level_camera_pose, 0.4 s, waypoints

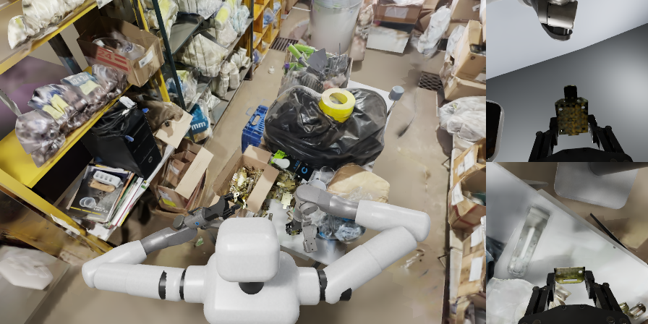R 201 1127 411, -2 100 -6, -97 -3 -24, 39. L -36 874 427, 80 -58 13, -3 17 98, 40. Camera 1185, -1 83 56, 100 1 0
R550782353498600494403497476039 L491718357580442513497517598040

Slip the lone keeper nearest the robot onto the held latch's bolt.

R554777351486598489401487504000 L491718357580442513497517598000
